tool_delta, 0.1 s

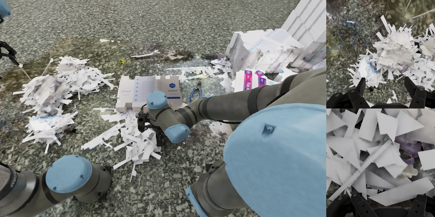R -16 737 333, 0 100 0, -2 0 100, 88. L -685 464 521, 0 100 0, 32 0 95, 88. Camera 744, 0 82 57, 100 0 0

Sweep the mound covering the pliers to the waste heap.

R515499500500500501500 L500500500500500500500
